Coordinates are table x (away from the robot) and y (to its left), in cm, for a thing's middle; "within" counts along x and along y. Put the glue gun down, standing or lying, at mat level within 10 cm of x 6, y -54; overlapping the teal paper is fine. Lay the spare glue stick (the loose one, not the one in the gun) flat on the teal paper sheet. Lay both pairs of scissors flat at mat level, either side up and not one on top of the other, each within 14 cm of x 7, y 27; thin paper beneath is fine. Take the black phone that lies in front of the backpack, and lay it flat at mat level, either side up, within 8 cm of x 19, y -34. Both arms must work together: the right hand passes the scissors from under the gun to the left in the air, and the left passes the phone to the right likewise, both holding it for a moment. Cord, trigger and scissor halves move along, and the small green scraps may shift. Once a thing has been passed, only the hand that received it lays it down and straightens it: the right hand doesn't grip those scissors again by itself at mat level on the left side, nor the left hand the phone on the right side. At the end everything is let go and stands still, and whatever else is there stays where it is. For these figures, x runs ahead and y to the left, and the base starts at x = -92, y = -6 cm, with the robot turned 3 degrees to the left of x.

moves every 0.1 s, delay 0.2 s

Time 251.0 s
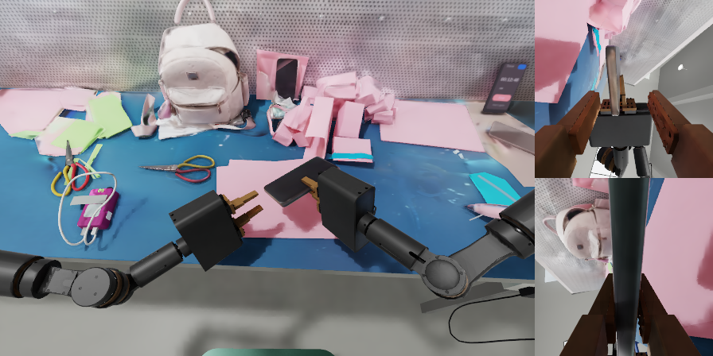C556 R523617328445536576521593470010e626557301 L495616314581500559481406527033e361598273 E500557

R556507515494511497492 L441478540503512515500
R557507516494511497492e539492482 L443480537502510517500
R557508516494512497492e536492481 L442480537502509518500
R555506515494512498492 L441481536501508519500
R554506515494511498492 L439483535501505520500
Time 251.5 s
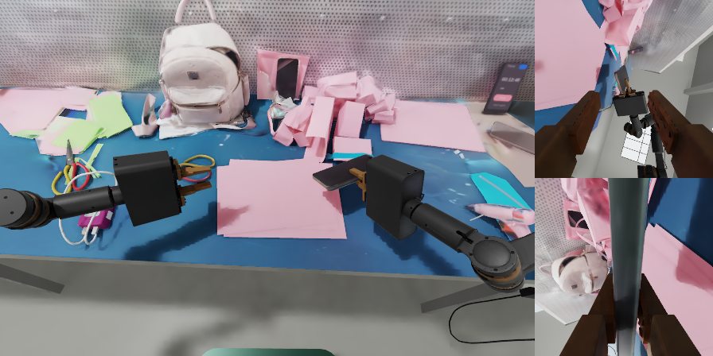C556 R552621336463547580518588456010e646551294 L468609326589524538514405528034e338568269 E500557

R555506516495511497492 L439485533500504521500
R554510515495510497492 L439491529499502520500
R551512514495510498492 L440496525500500520500
R540524511497506499492 L439502523500498520500
R528536509500502499492 L437507521500497520500
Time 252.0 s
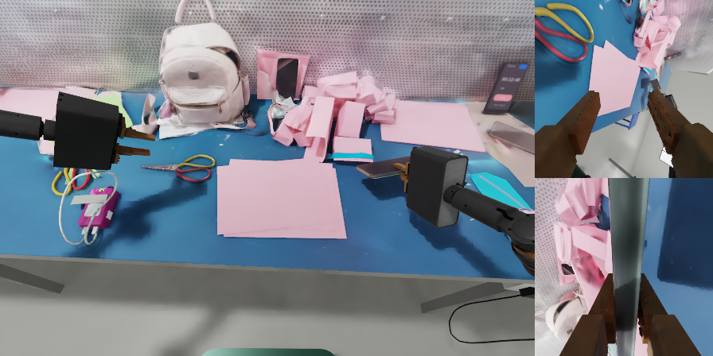C556 R581626344482558580512582443010e660545284 L435604342576558529552419527034e332548264 E500557

R516529505 L436511519499497520500
R506518501 L437514517498497520500
R502510500 L439516516499497519500
R501508500 L441518514499496518500
R500504500 L440521513498496519500
